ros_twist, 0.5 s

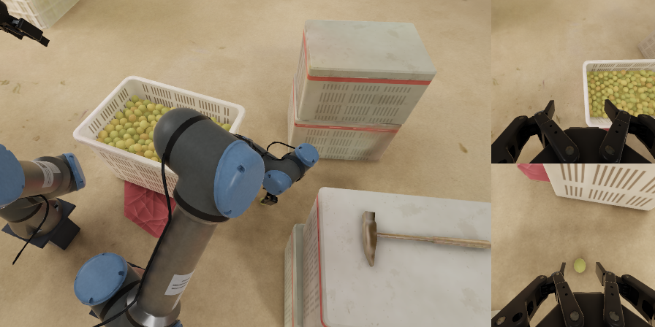R 543 -337 71, -17 34 -93, 90 43 -1, 56. L 347 360 577, 46 10 -88, 22 -98 0, 88. Camera 42 -585 1073, 48 32 -82, 56 -83 0

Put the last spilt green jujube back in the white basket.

right_twist: {linear: {x: 0.000, y: 0.001, z: -0.043}, angular: {x: 0.00, y: 0.00, z: 0.00}}
right_gripper: {position: 0.056}
left_twist: {linear: {x: 0.000, y: 0.000, z: 0.000}, angular: {x: 0.00, y: 0.00, z: 0.00}}
left_gripper: {position: 0.088}
